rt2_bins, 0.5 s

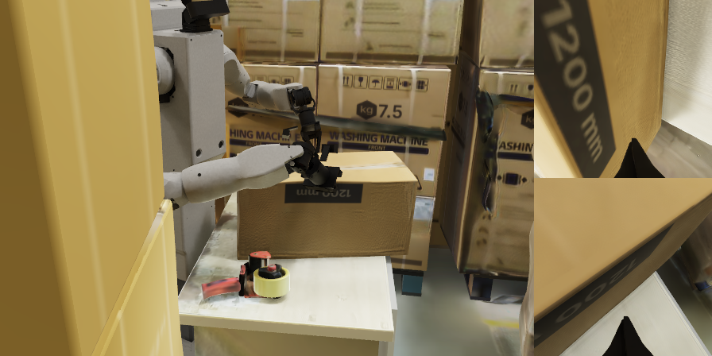R 628 -29 249, 14 75 -65, 99 -6 14, 0. L 387 291 243, 49 -29 -82, -46 72 -52, 0. Camera 1347 -1464 865, -52 78 -34, 83 56 0

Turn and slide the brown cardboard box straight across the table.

0 123 135 123 128 128 127 255 136 113 122 127 128 126 255
